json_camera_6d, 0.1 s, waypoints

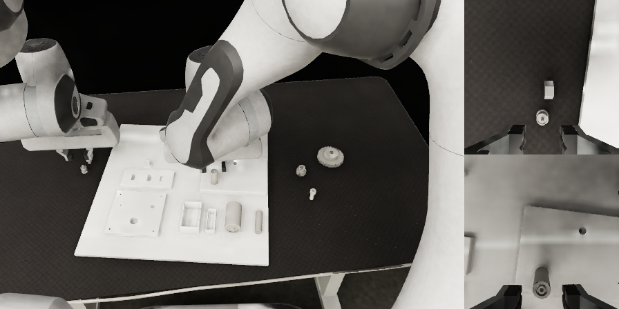R -39 27 878, 0 69 72, 100 -5 6, 34. L -347 1 919, -1 69 73, 100 -5 6, 28. Camera 726, 0 -69 -73
{"right": {"position": [-0.039, 0.027, 0.878], "rotation": [-0.075, -0.722, 0.688, 0.997, -0.052, 0.055], "gripper": 0.034}, "left": {"position": [-0.347, 0.001, 0.919], "rotation": [-0.074, -0.724, 0.686, 0.997, -0.049, 0.055], "gripper": 0.028}}

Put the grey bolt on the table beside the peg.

{"right": {"position": [-0.040, 0.039, 0.891], "rotation": [-0.078, -0.721, 0.688, 0.997, -0.053, 0.057], "gripper": 0.036}, "left": {"position": [-0.346, 0.001, 0.919], "rotation": [-0.074, -0.726, 0.684, 0.997, -0.050, 0.055], "gripper": 0.030}}
